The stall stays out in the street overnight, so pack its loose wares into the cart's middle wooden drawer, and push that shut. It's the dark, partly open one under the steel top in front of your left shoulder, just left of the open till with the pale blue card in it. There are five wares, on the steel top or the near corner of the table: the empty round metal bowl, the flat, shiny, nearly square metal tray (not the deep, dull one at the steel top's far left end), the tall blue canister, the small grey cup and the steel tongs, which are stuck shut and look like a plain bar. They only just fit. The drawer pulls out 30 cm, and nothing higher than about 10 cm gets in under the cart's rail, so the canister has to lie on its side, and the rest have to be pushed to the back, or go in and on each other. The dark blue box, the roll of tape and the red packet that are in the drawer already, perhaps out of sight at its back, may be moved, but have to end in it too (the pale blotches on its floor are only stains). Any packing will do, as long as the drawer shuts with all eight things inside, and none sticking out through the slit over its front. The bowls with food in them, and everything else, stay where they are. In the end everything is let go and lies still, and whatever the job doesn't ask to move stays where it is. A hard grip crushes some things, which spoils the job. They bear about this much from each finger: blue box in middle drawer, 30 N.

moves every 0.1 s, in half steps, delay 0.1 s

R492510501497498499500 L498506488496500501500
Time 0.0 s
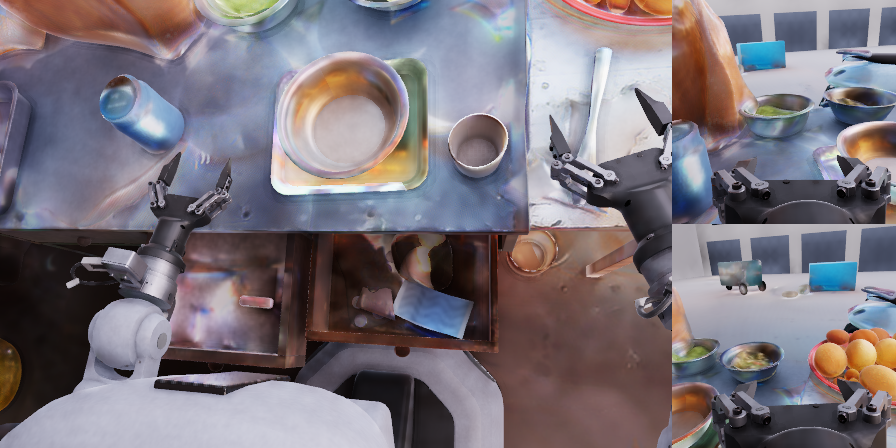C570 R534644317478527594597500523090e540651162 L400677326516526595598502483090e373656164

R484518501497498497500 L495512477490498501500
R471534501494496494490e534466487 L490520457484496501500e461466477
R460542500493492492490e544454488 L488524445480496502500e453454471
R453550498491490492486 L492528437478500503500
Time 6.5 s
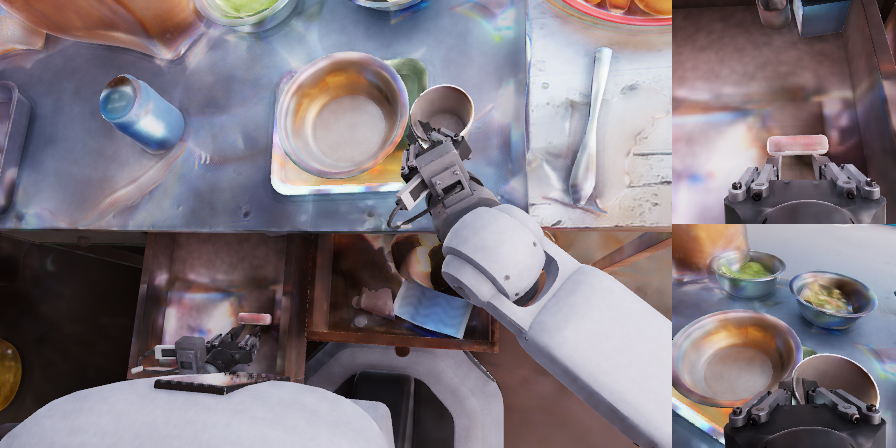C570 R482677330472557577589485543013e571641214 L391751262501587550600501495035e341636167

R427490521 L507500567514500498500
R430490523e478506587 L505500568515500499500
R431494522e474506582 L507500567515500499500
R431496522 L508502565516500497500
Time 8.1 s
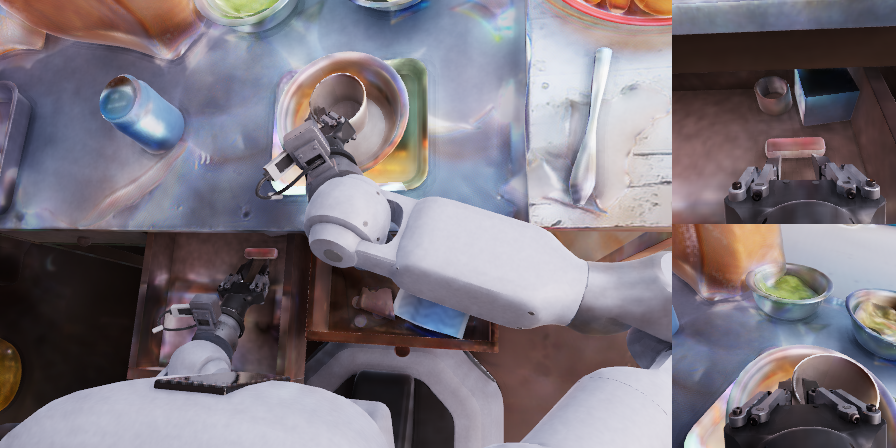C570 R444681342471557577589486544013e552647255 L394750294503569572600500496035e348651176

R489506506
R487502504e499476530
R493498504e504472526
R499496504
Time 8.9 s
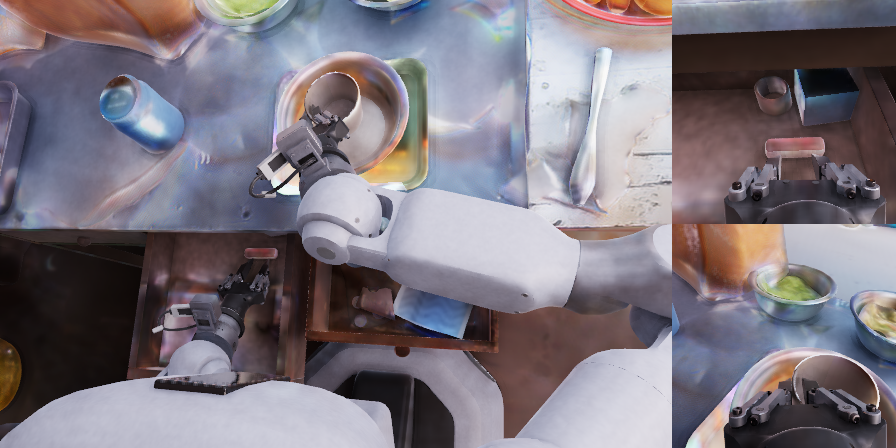C570 R442682343471556577589485544013e551642261 L394750294503569572600500496035e348651176

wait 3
R498510501 L494480494
R498520501 L489462485
R497532499e501490510 L481442481502502499500
R494536500e498488513 L478434484504502499500
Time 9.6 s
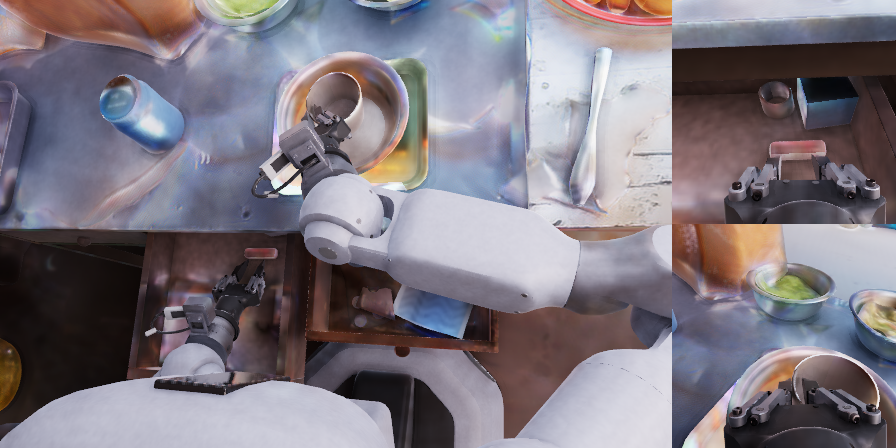C570 R442684343471556578589486544013e551642261 L392745293503569572600500496035e346647174

R496534501 L477434488506502500500
R496532501 L477434493506502500520
R496532499 L476432497508502499520
R496532499 L475432502508502499514
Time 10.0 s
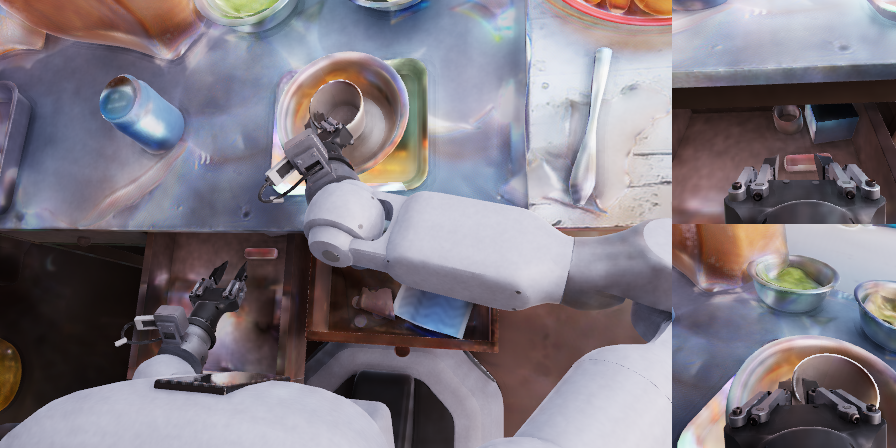C570 R441690343471556578589486544013e551641262 L388732291504566575600500495046e339637170

R497528499e496496508 L475436502508504499524
R497524499e498494507 L473432507510504499521
R498518501 L475442506508504499514e482452485
R498510501500498500517 L472444511510504499518e485454486
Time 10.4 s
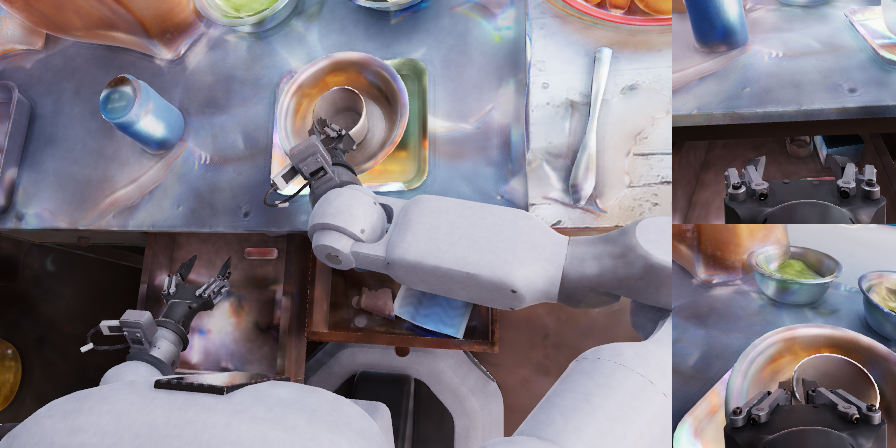C570 R441695343471556577589486544013e550641263 L382719292506560579600500493073e333627169

R497504499500498500517 L465440516512504498515
R500502500500500500513 L472456511511504501510
L471458514511504501500
R500504500 L464452520512504498500
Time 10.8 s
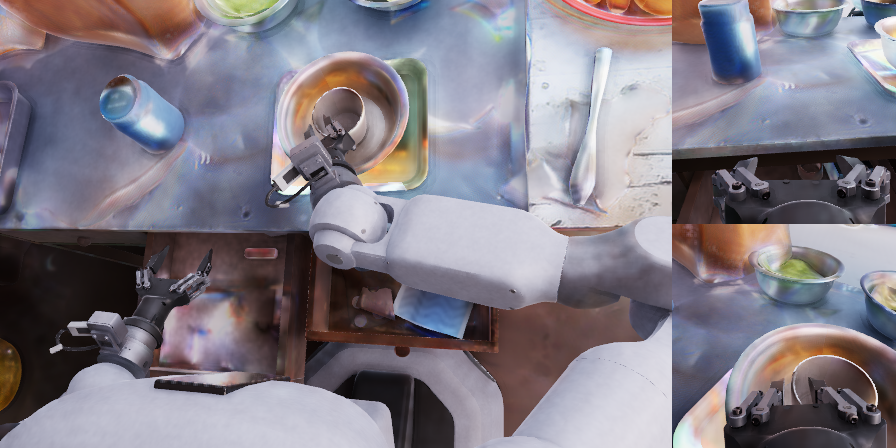C570 R441696343470556577588486544028e550641263 L376708295508553584600500490088e330618167

R499504498 L471464516508502499500
R503482495 L471470516508502499500
R505462490 L465462522512504498500
R519442488 L452460528513504500500
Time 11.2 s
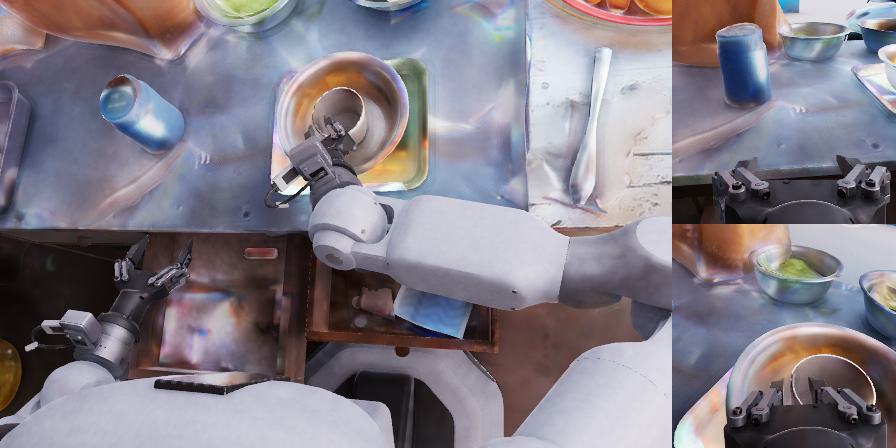C570 R441694343471556577589486544028e551641262 L370700299511546588599499488089e328613167

R532434483 L452464528513504500500
R543442484502500499505 L452462528513504500500
R546454485502500499505e547456483 L450464529513504500500
R552468485500500500508e550452478 L454466532515504499500e502502499
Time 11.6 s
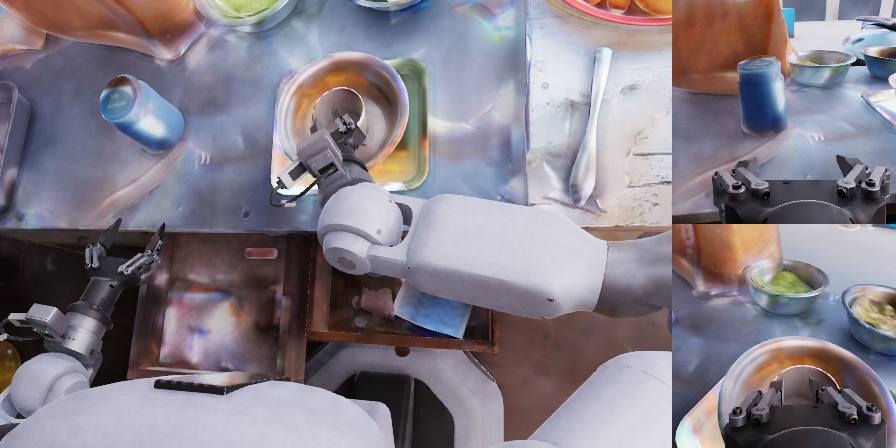C570 R449683340471556577589485544030e559635259 L361691305514537592599499485089e327609167

R555472487500498500505 L456468533513502500500e503510501
R558482483500498500507 L462468540512502498500
R563484486500500500505 L470468543512502498500
R563486486500500500507 L476476550511502501500
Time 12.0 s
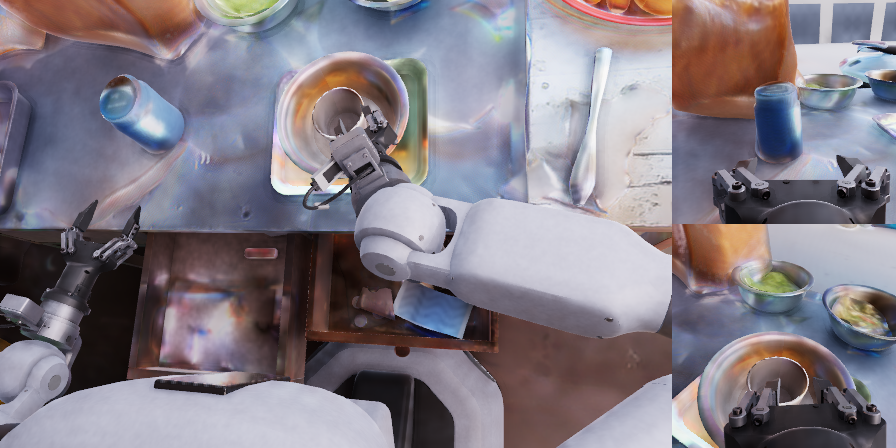C570 R461679337471556577588485545039e569626252 L354685312517528594599499483089e326611169

R561484489502500499505 L484478554510504499500
R535490493 L491482557510504499500
R510494499 L496486560510502499500
R497496499 L502490558508502498500
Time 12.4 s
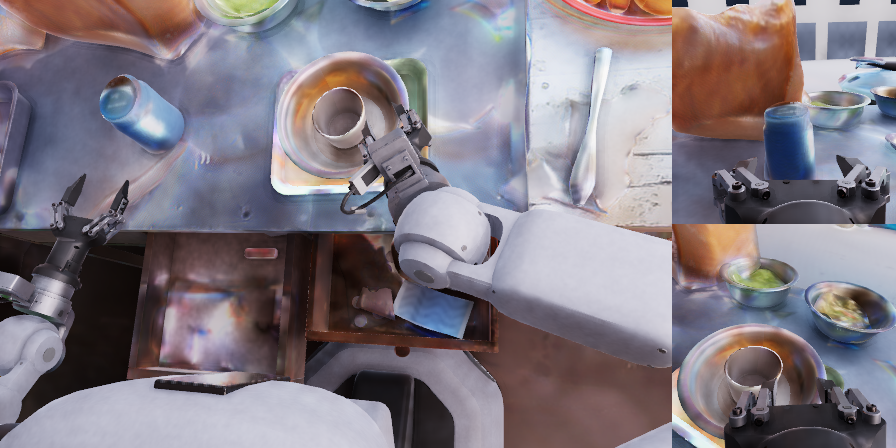C570 R471677335471556577588485544044e576620244 L351681323519521596598499481089e323616175

L502492552506502498500
L503494541504502501500e498528528
L501498523e502520512
L502498518502502499500
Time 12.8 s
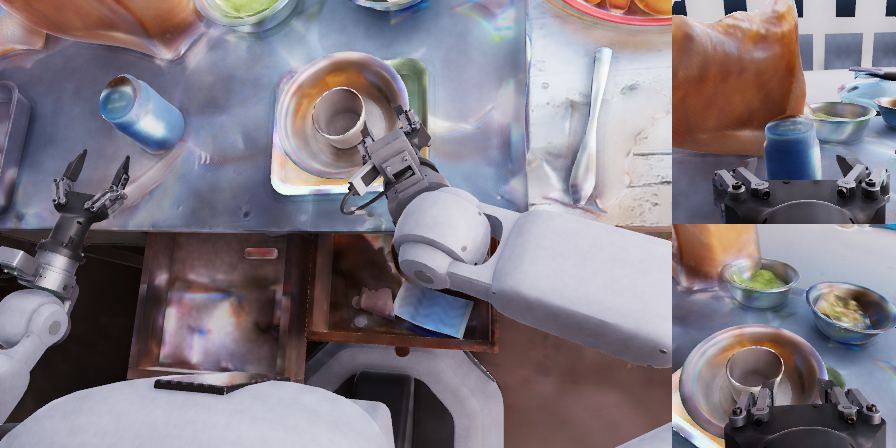C570 R470677335471556577588485544044e576620244 L351679333520517597598500480089e322621182

L502498520502502499500
L500496521
L502498518502500499500
Re500488506 L501498516
